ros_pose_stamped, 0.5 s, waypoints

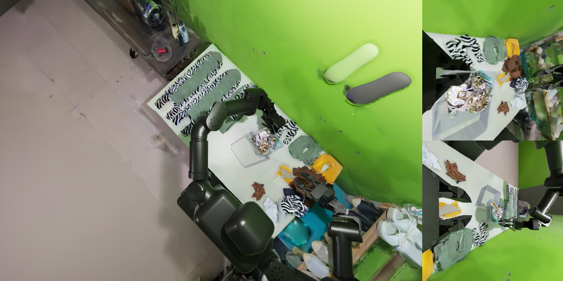R 414 -121 219, 2 82 -58, 100 -3 0, 36. L 517 143 145, -8 -66 -75, -97 23 -9, 3. Camera 134 285 1318, 6 7 -100, 72 -69 0
right_pose: {position: {x: 0.4140, y: -0.1214, z: 0.2187}, orientation: {x: -0.638, y: -0.617, z: -0.330, w: 0.322}}
right_gripper: {position: 0.0355}
left_pose: {position: {x: 0.5167, y: 0.1429, z: 0.1446}, orientation: {x: 0.569, y: -0.743, z: 0.250, w: 0.249}}
left_gripper: {position: 0.0028}

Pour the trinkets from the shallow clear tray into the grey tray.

right_pose: {position: {x: 0.4141, y: -0.1216, z: 0.2186}, orientation: {x: -0.637, y: -0.618, z: -0.330, w: 0.323}}
right_gripper: {position: 0.0359}
left_pose: {position: {x: 0.5055, y: 0.1318, z: 0.1673}, orientation: {x: 0.532, y: -0.761, z: 0.324, w: 0.178}}
left_gripper: {position: 0.0000}
